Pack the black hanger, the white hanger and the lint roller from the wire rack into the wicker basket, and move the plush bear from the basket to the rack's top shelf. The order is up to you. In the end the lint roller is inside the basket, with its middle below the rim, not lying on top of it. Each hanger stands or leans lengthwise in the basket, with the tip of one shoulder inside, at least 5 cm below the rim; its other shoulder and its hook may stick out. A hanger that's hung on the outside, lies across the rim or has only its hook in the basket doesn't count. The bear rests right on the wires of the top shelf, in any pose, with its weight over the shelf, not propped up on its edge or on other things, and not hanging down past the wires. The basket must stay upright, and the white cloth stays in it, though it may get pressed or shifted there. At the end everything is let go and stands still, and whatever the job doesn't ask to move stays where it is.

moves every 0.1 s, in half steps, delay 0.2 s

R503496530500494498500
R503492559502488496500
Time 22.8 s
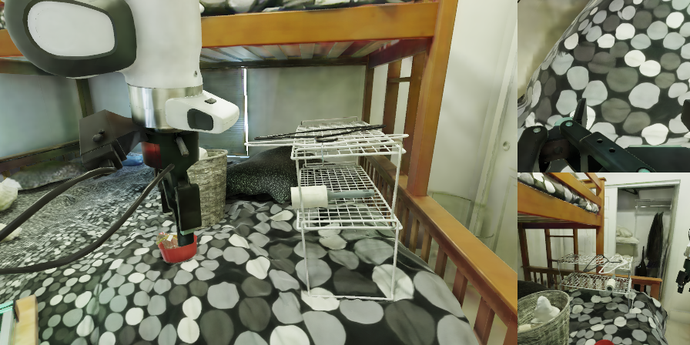C517 R466555354491599515450483585089e366447306

R506486587503484494500
R510486576504488496500
R515486580504488496492
R519484585504488496492
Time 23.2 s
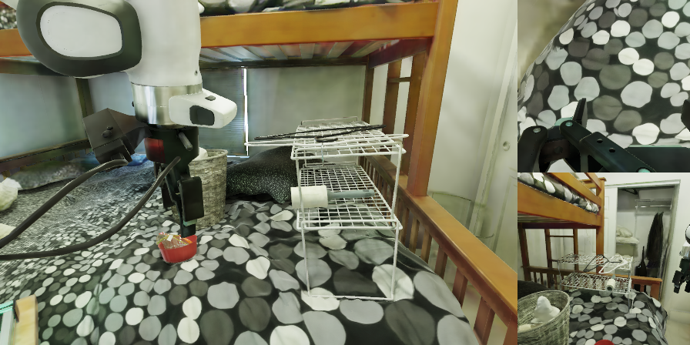C517 R465554360492599514445484582089e367446306

R519482597505484494494
R517486578504488496500
R517486582504486496500
R518486587505486494500
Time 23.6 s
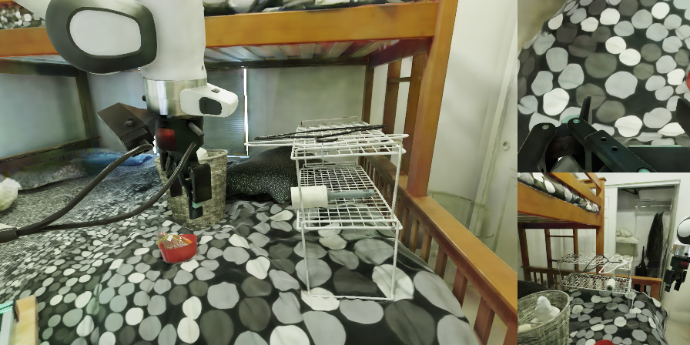C517 R466552371493599515438484577080e370446308

R519482599507482495500
R517486580506486497500
R517486582506484497492
R520486587507482495492
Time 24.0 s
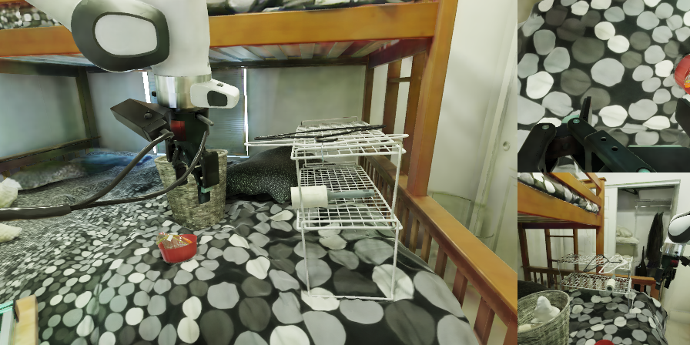C517 R466551383494599516433484572080e375445311

R519484599507480495494
R517486580504484496500
R517486584504484496500
R518486589507482495500
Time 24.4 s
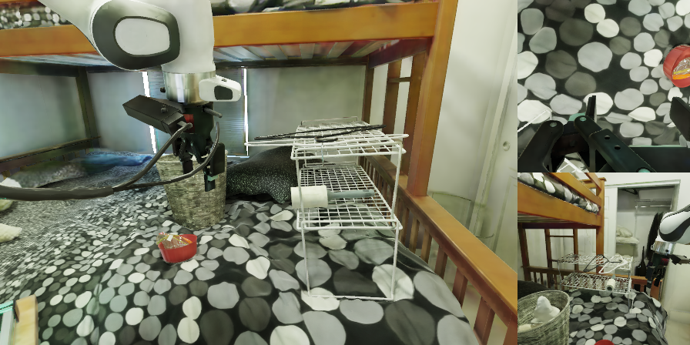C517 R467549394495598517427485567072e379444315

R519482601507480495500
R517486582506484497500
R516486586506484497492
R516486590506482497492
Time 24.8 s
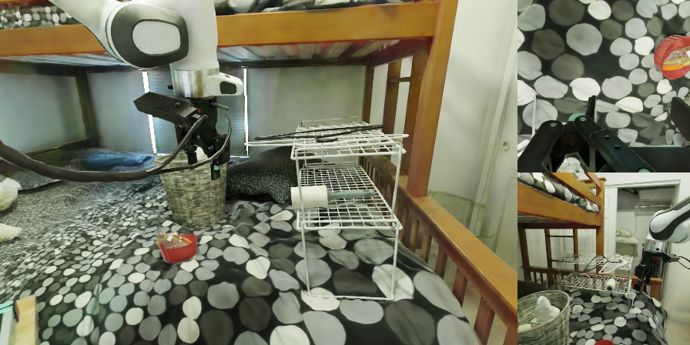C517 R468547405496598518422486561072e383444320

R515484602507478495494
R513488584506482497500
R510488588506482497500
R510488592507482495500
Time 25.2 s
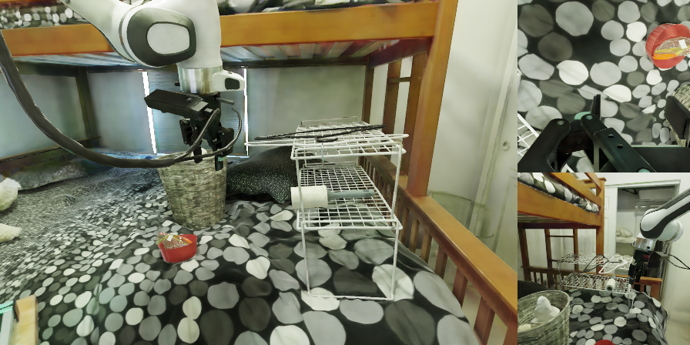C517 R469546416497598519417487554064e387444325

R508486604507480495500
R507488585504484496500
R504488589504484496493
R502488591504482496493
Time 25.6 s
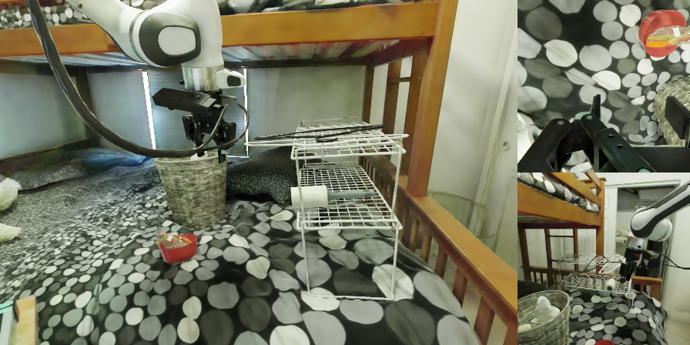C517 R468544428498598520413488547064e391445331

R499488600507480495495
R501490583504482496500
R497492584504482496500
R494492590504482496500
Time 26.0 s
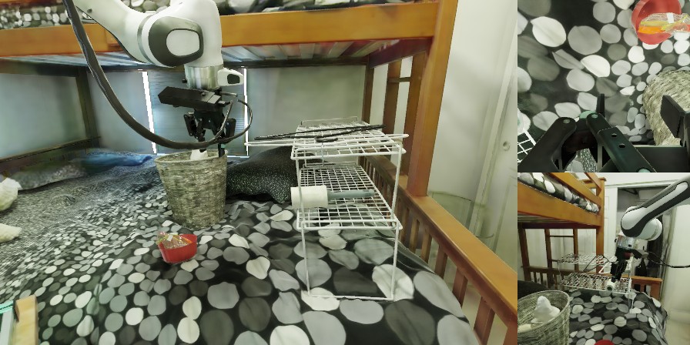C517 R467543439498598522409489541057e394446337

R489490599505480494500
R493490580504484496500
R489492581503482494495
R485494583503482494495
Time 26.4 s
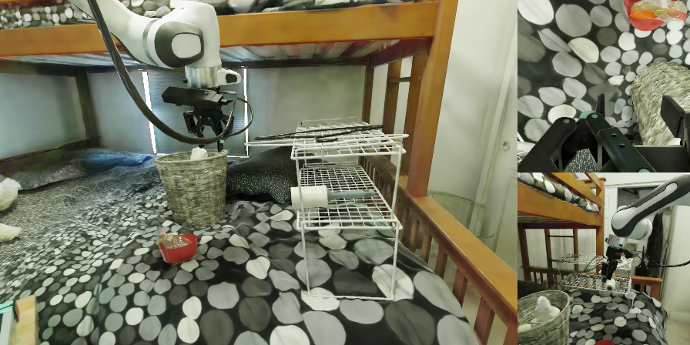C517 R464543451498597523406490534057e396448342

R480494592501480494495
R486494573501484494500
R482496574501484494500
R476498574499484494500
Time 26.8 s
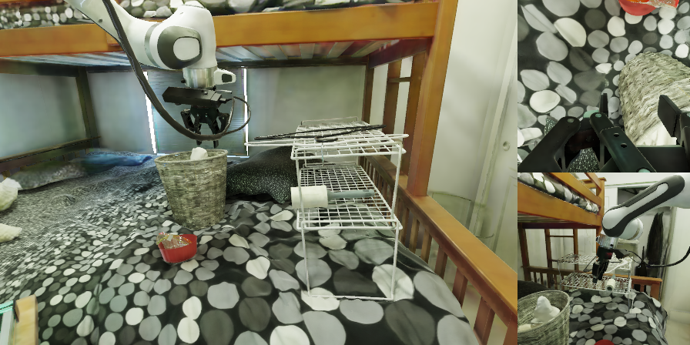C517 R460542462497597524404491526051e398450348

R467498583499482492500
R475498566499486494500
R469500565499488494500
R465500564498490496500
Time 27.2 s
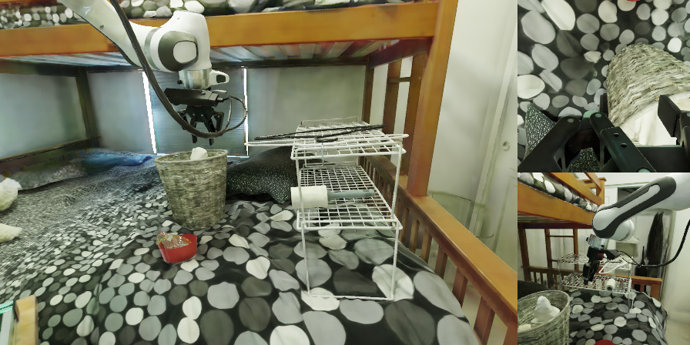C517 R454543472498597524402493519051e400452353

R454500571499490494500
R465500558498492496500
R459502560496492496500
R457502562496492496500
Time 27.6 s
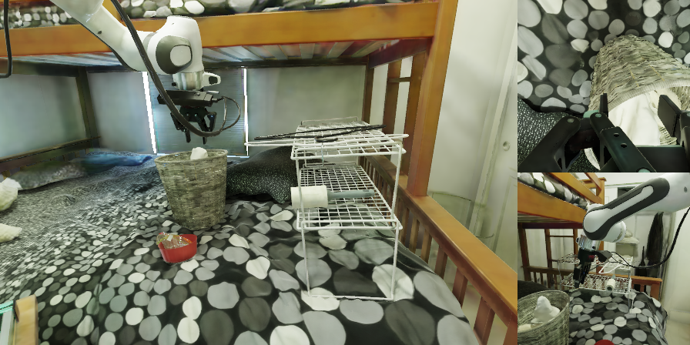C517 R447543480498597524401495512051e400454357

R448504569496492496500
R460502554496494496500
R456502553496494496500
R454502555494494495500
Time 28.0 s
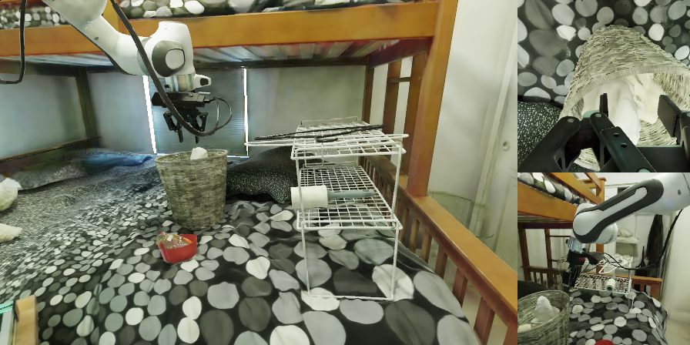C517 R439545489498597525400496506051e400457362

R451500561494492495500
R460500552494494497500
R464500548496496498500
R473500541496496498500
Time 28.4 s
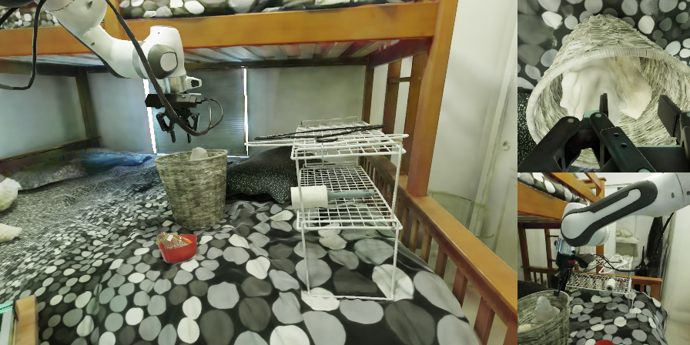C517 R431546496498597524400498501051e399459367

R478500538496498496500
R480498534496498496500
R483498528
R485496524496498498500
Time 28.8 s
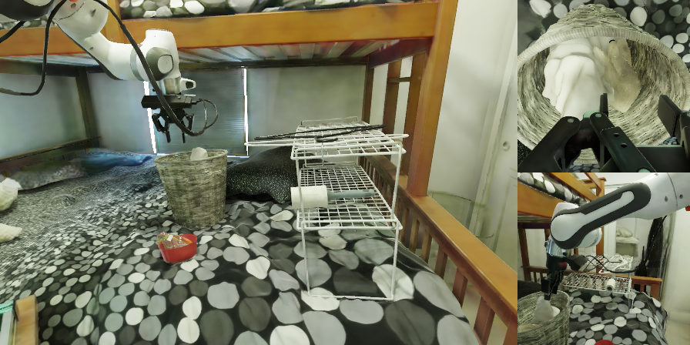C517 R425547502498597523400498498052e398462371

R490496521
R492494519
R492494517
R490496517496500498500
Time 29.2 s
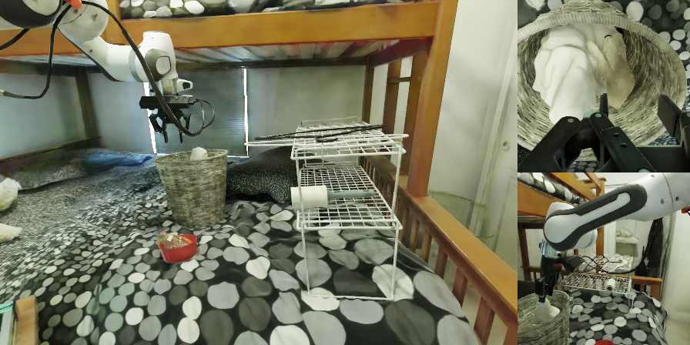C517 R422547505498597523400499496051e398464373

R492496513
R497496510
R501494506
R504494504
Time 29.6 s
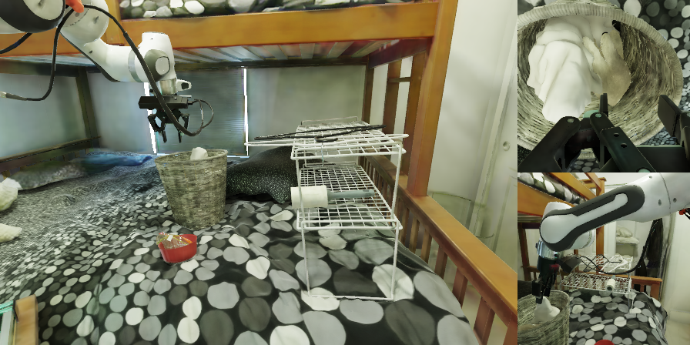C517 R420548506498597523400499495052e398465375

R504494504
R502496504
hold
hold
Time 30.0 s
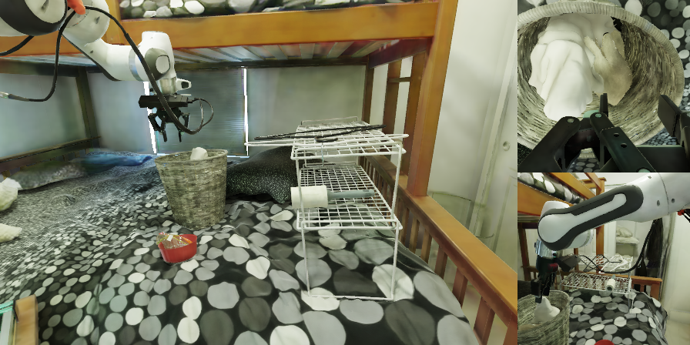C517 R421547507499598522400499496051e398466376

hold
hold
hold
hold
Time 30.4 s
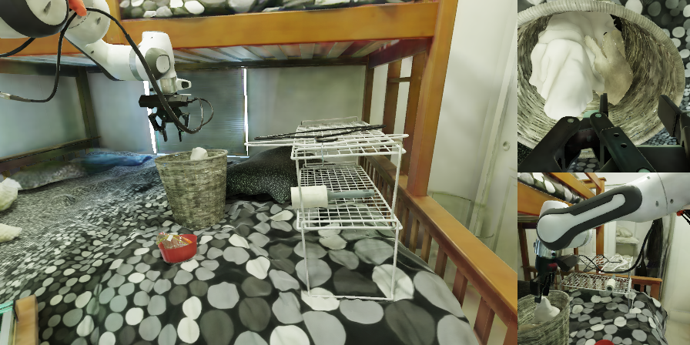C517 R421547507499598522400500496052e398467376

R499528506498492498500
R498556514496486498500
R500574520496480500500
R501588530498476500500
R504592537498472500500
R506584539500472498500
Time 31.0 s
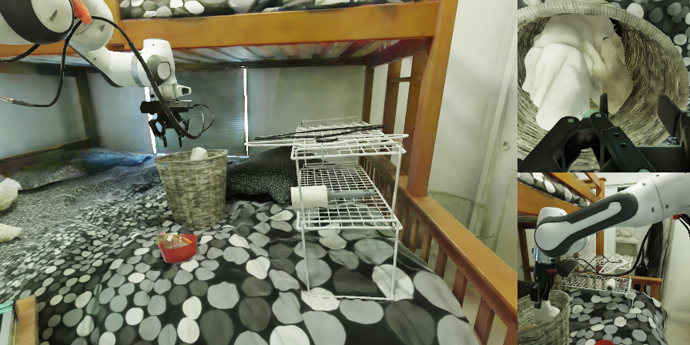C517 R420554508498598519400500492052e399469379

R505584541502474500500
R505586541502478500500
R506574537502480500500
R506578535502484500500
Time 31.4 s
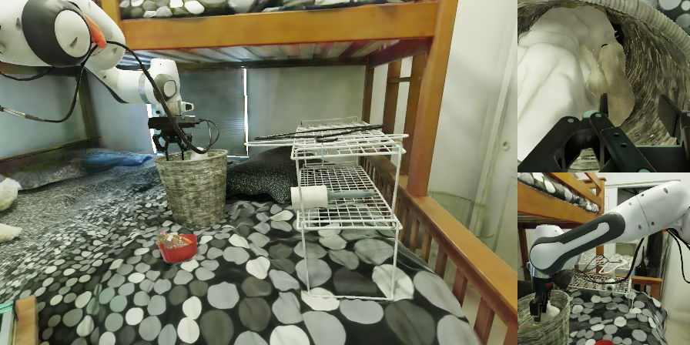C517 R420568510497599514402499482052e401477385

R506582533502486500500
R505568529502490500500
R504568533502492500500
R506560535502492500500
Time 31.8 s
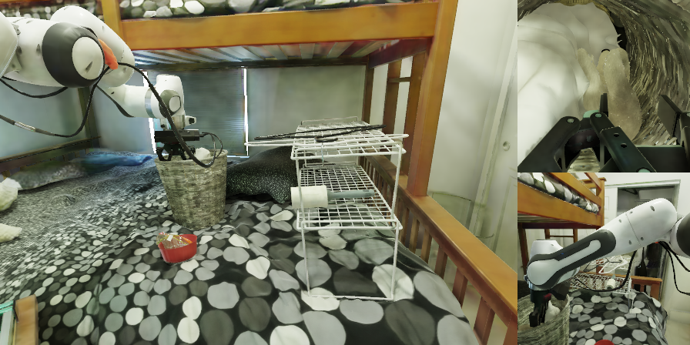C517 R420580512495599511403498477052e402485390

R506556535502492500500
R507544529502492500500
R509530531502492500500
R509518531502494500500
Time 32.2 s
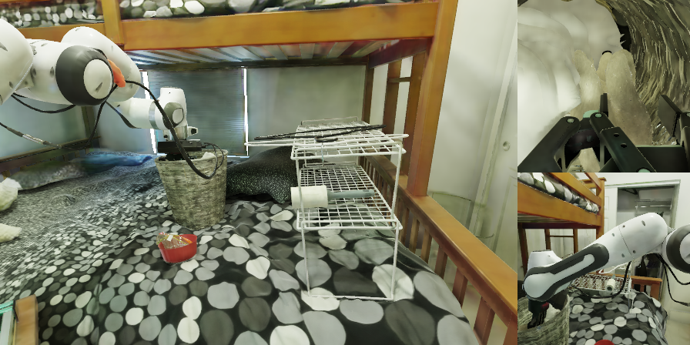C517 R420590515495599510403497477052e403493394

R506510533502494500500
R505512531502492498500
R505514531502492498500
R503516528500492498500
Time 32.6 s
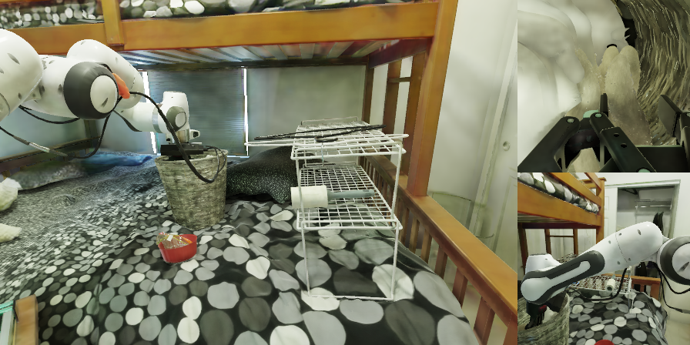C517 R421592519494599510403497477052e403500396

R503518528500494500500
R503518527502494500500
R504518523502494498500
R502516514502492498500
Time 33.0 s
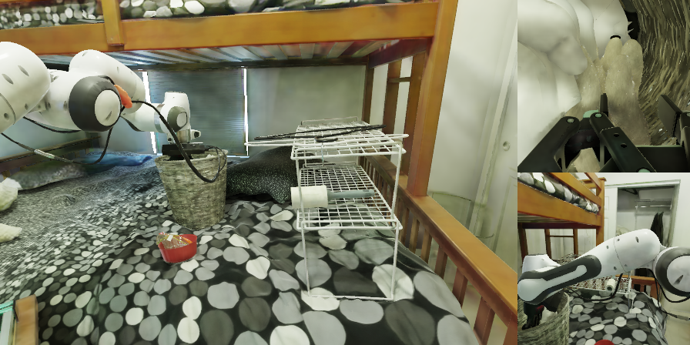C517 R421593521494599509403497477052e402506398

R501514510502492498500
R501512506502492500500
R500510504500492500500
R500510502500494500500
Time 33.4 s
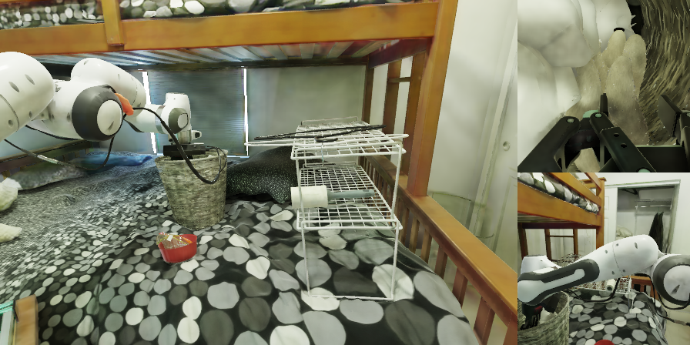C517 R421593523495599510403497477052e402510399

R500508502
R498508500
R498508500
R498506500
